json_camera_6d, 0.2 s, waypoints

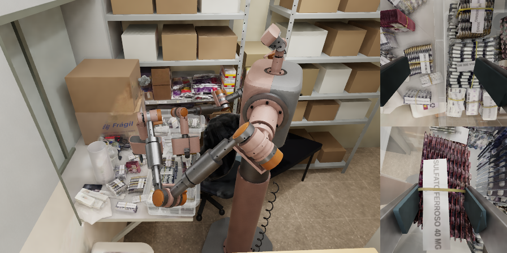R -13 214 1256, 8 99 10, -99 9 -10, 46. L -198 167 1174, 2 69 72, 100 4 -6, 77. Camera 981, 0 -83 -56
{"right": {"position": [-0.013, 0.214, 1.256], "rotation": [0.105, 0.092, -0.990, -0.991, 0.088, -0.097], "gripper": 0.046}, "left": {"position": [-0.198, 0.167, 1.174], "rotation": [0.067, -0.723, 0.687, 0.998, 0.037, -0.057], "gripper": 0.077}}

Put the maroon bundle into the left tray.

{"right": {"position": [-0.014, 0.220, 1.261], "rotation": [0.104, 0.088, -0.991, -0.991, 0.092, -0.096], "gripper": 0.060}, "left": {"position": [-0.198, 0.167, 1.174], "rotation": [0.066, -0.724, 0.687, 0.998, 0.035, -0.059], "gripper": 0.078}}
